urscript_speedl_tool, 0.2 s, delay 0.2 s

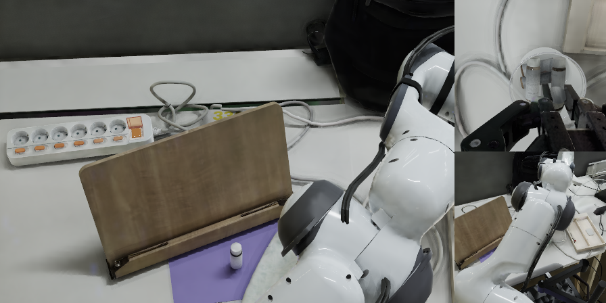R 438 1227 805, -3 100 -1, -7 -1 -100, 21. Camera 1365, 0 83 55, 100 0 0

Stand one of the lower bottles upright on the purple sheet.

speedl(in_tool([-0.001, -0.001, -0.003, 0.01, 0.00, 0.00]), a=5)
rq_move(254)
